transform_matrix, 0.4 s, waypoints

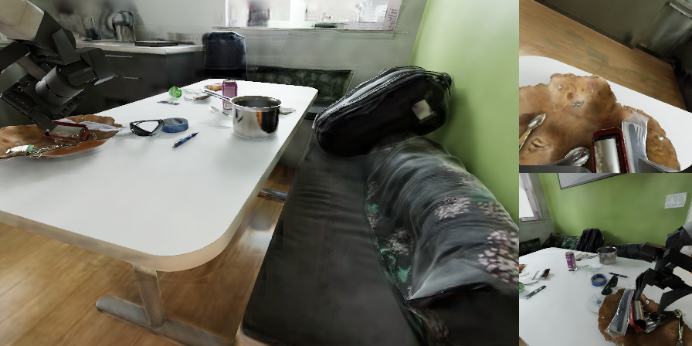R 333 272 95, -25 87 -43, 80 43 41, 74. Camera 190 -508 299, 68 55 -48, 65 -76 4
matrix: -0.543 0.803 -0.245 0.333 0.240 0.428 0.871 0.272 0.805 0.414 -0.425 0.095; gripper: 0.074

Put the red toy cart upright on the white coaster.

matrix: -0.625 0.742 -0.243 0.338 0.196 0.451 0.871 0.315 0.756 0.496 -0.427 0.063
